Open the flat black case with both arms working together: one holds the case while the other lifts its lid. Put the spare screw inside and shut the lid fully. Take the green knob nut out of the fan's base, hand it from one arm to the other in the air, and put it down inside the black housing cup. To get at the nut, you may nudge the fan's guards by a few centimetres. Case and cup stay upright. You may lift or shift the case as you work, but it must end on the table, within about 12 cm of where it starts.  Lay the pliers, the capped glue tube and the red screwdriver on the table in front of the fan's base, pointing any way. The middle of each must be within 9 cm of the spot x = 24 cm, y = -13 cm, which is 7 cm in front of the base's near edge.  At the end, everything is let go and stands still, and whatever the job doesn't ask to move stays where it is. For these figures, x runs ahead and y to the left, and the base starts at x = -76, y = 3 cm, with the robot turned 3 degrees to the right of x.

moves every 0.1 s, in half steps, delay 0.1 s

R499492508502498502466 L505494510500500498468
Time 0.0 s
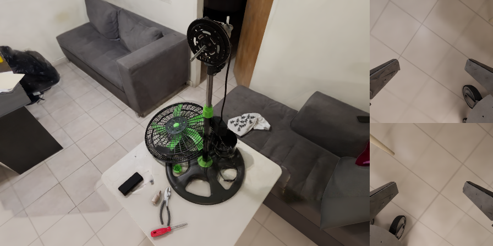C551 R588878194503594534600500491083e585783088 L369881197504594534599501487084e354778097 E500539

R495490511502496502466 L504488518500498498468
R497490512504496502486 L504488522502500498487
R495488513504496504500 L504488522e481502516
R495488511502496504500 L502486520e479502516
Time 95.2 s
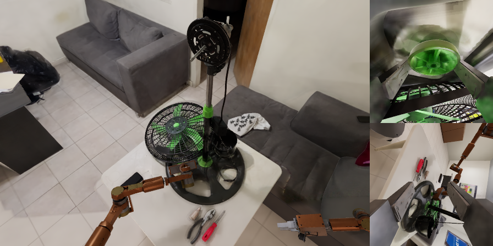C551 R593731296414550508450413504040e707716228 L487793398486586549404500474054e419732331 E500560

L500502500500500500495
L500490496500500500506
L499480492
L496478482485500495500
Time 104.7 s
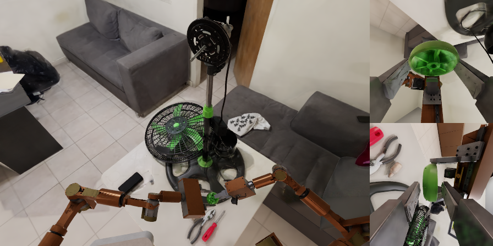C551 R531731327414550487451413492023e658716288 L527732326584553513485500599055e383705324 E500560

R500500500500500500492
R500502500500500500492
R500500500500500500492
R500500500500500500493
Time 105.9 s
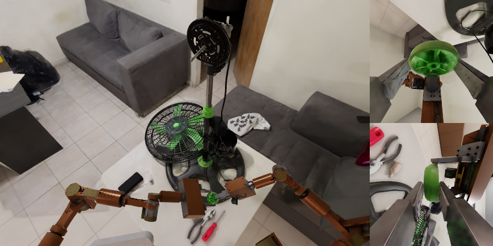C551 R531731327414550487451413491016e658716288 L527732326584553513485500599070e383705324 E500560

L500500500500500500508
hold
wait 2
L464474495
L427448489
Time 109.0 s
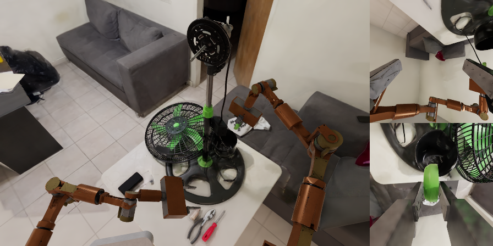C551 R566723427497599510430491571016e608653344 L509719323584553513485500599078e366697328 E500560

R425572513484514496500e411550553
R445560502486510498500e436542535
R468538499492504499500e462526520
R488518498e487510508
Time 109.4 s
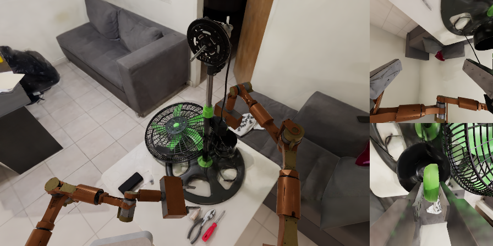C551 R553735428499600500435499576016e593661353 L508719324584553514484500599078e366697328 E500560

hold
hold
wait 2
R516520499e512508498
R544560493e540524492
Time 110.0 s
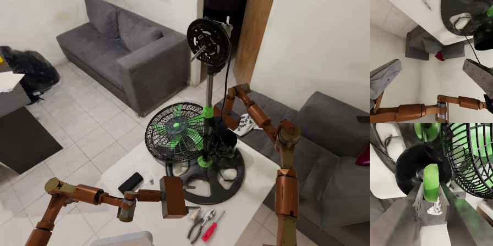C551 R553736428499600501435499576016e594663354 L508719324584553514484500599078e366697328 E500560

R548566489e546526491
R528534490e523514496
R507506497
hold
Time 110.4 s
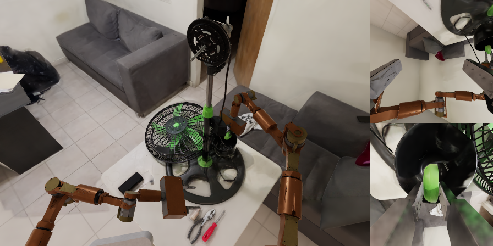C551 R562746426500600500436500577016e599666352 L509719323584553513485500599078e366697328 E500560

hold
hold
R499556504e497526508
R499656504e492572515
R501676494e494582515
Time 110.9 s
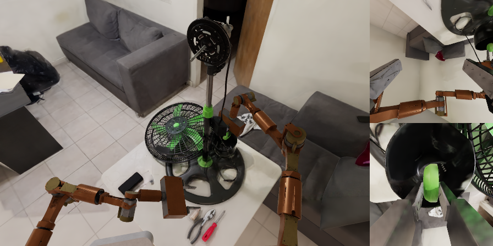C551 R560759428499600501436498577016e599670353 L509719323584553513485500599078e366697328 E500560

R504596490e497544508
R503520494
hold
hold
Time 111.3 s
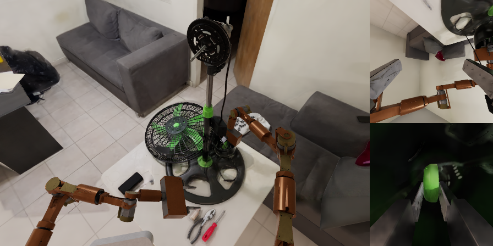C551 R561772426500600500436500577016e599678354 L509719323584553513485500599078e366697328 E500560

hold
R500502500
R500504500
R500506500
R500506500
R500504500
R500504500
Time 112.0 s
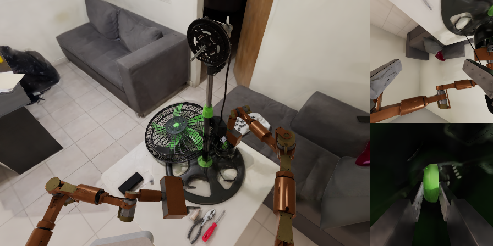C551 R561773427500600500436500577016e599678354 L509719323584553513485500599078e366697328 E500560

R500504500
R500504500
R500506500
R500506500
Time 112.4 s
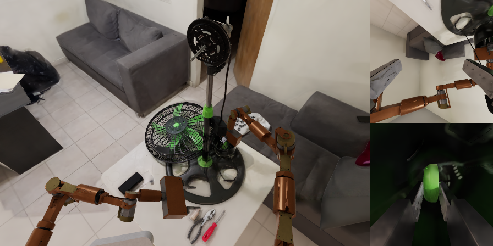C551 R561774427500600500436500577016e598678355 L509719323584553513485500599078e366697328 E500560

R500504500
R500504500
R500504500
hold
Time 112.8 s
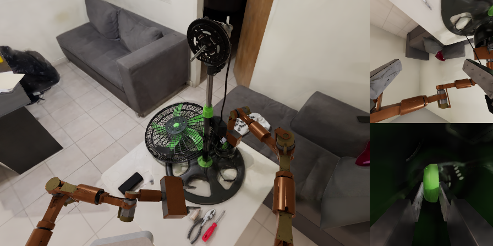C551 R561774427500600500436500577016e598679355 L509719323584553513485500599078e366697328 E500560

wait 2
R500498500
R500496500
hold
R500498500500500500518
R500500500500500500518
R500500500500500500505
hold
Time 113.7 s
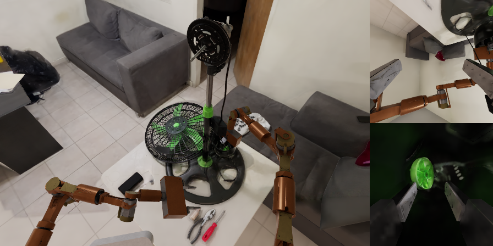C551 R561774427500600500436500577034e598679355 L509719323584553513485500599078e366697328 E500560

hold
hold
R500452500
R500406500
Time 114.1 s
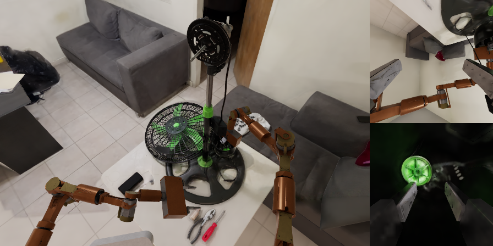C551 R562772426501600499435501576034e599676354 L509719323584553513485500599078e366697328 E500560

R495388503
R497386504
R498390502
R497390504
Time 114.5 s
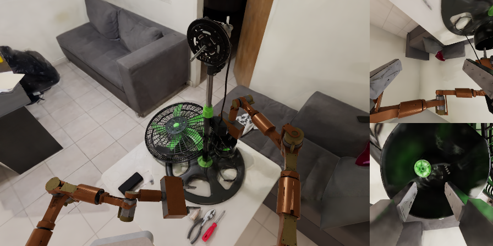C551 R561748426500600500436500577034e599667353 L509719323584553513485500599078e366697328 E500560

R499436504
R498484502
hold
hold
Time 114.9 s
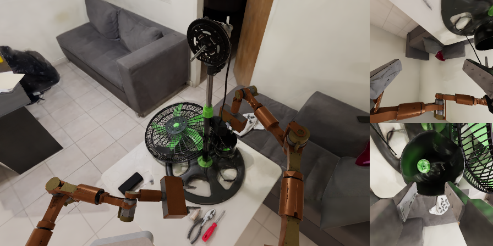C551 R561738427499600500436499577034e599663352 L509719323584553513485500599078e366697328 E500560

hold
hold
hold
hold
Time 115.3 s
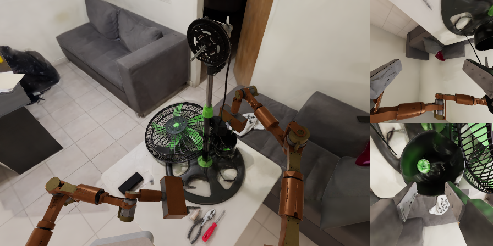C551 R561738427499600500436499577034e599663352 L509719323584553513485500599078e366697328 E500560

hold
hold
hold
hold
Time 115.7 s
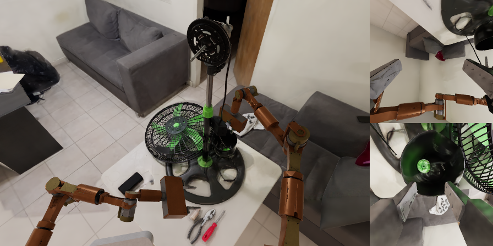C551 R561738427499600500436499577034e599663352 L509719323584553513485500599078e366697328 E500560

hold
hold
hold
hold
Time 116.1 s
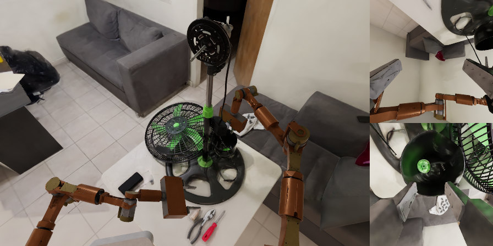C551 R561738427499600500436499577034e599663352 L509719323584553513485500599078e366697328 E500560

done
